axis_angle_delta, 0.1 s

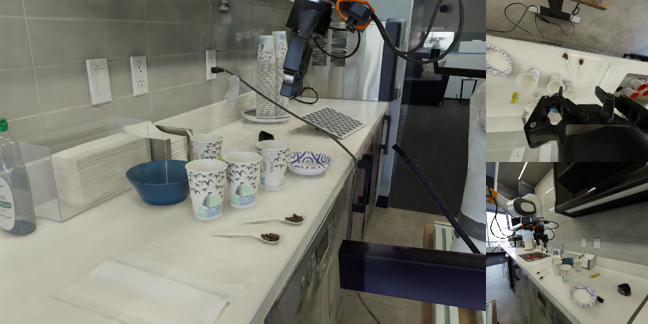R 380 89 266, 20 14 -97, -16 98 11, 80. Camera 153 798 374, 39 -87 -31, -91 -41 0

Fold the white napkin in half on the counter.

position: 2.9 7.9 -1.5; rotation: -0.01 0.66 -0.75 2.0; gripper: 7.5
